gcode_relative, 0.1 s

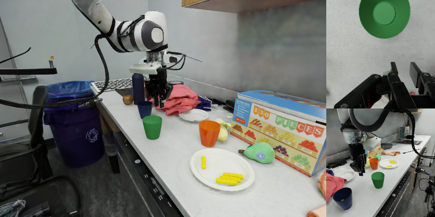R 618 165 111, 1 -3 -100, -15 99 -3, 25. Camera 178 -342 357, 63 69 -37, 73 -68 -1

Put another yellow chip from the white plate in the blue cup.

G91 G1 X-2.4 Y-12.7 Z-1.0 A0.0 B0.1 C0.9 S25.3
